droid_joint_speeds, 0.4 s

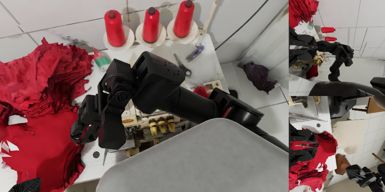R joints -38 -5 53 -108 22 -7 92, 238 202 251, -33 60 -73, 24 80 55, 13. L joints 72 5 53 -135 49 -12 -79, 148 291 324, 64 -76 -9, -77 -64 0, 0. Camera 148 31 856, 29 -6 -95, -19 -98 0

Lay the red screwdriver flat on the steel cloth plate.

[-0.69, 0.13, 0.83, 0.42, 0.22, 0.59, 0.04, 1.00, 0.00, 0.00, 0.00, 0.00, 0.00, 0.00, 0.00, 1.00]
